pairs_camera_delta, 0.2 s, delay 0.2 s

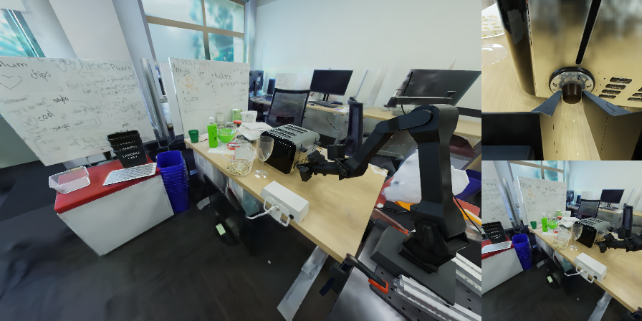R 317 34 765, -54 -1 84, 76 -43 48, 21. Camera 476, 2 -85 -53

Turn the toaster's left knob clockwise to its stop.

position x=-1 y=+0 z=-1 rotation rx=-18.6 ry=-0.7 rz=+28.8 grip=-2
